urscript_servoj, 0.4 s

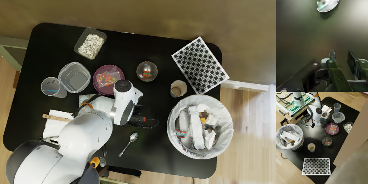R joints -13 27 -4 -130 -12 143 -22, 434 -156 68, -26 -8 -96, -27 96 0, 26. Camera 340 -230 1188, 21 5 -98, 20 -98 0
servoj([-0.2237, 0.4754, -0.0656, -2.2753, -0.2180, 2.5044, -0.3790])
rq_move(181)

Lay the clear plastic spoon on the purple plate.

servoj([-0.2960, 0.3555, -0.1242, -2.4235, -0.0893, 2.4671, -0.2154])
rq_move(180)
